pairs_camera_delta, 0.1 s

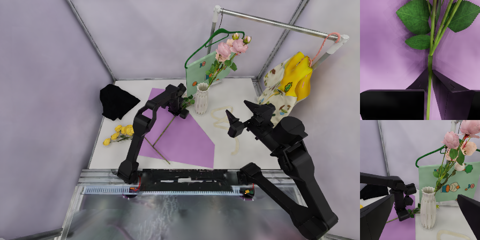R 221 -48 552, -48 -69 54, 87 -43 22, 86. L -33 -35 985, 2 51 86, 85 45 -28, 3. Camera 855, -3 -49 -87

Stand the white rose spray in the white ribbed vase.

R: position x=-1 y=-1 z=+2 rotation rx=-0.8 ry=+0.3 rz=-0.1 | L: position x=+4 y=+0 z=-1 rotation rx=-0.1 ry=-0.6 rz=-1.1 grip=-3
